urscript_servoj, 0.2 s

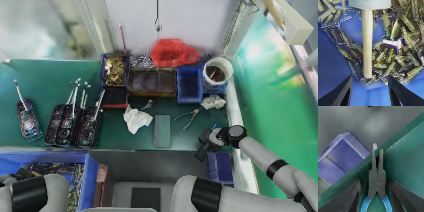R joints -3 107 -16 -134 -23 -22 -54, 313 -320 254, 0 0 -100, 65 76 0, 38. L joints -16 124 -62 -120 -32 -18 -17, 137 469 232, 1 1 -100, -90 43 0, 47. Camera 79 -97 1108, 46 1 -89, 1 -100 0
servoj([-0.0562, 1.8711, -0.2792, -2.3349, -0.3932, -0.3798, -0.9417]) # right
rq_move(146) # right
servoj([-0.2831, 2.1639, -1.0891, -2.0941, -0.5629, -0.3165, -0.3050]) # left
rq_move(123) # left

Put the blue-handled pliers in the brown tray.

servoj([-0.0464, 1.8617, -0.2776, -2.3370, -0.4076, -0.3566, -0.9440]) # right
rq_move(142) # right
servoj([-0.3511, 2.2719, -1.0893, -2.1378, -0.5217, -0.4195, -0.3230]) # left
rq_move(118) # left
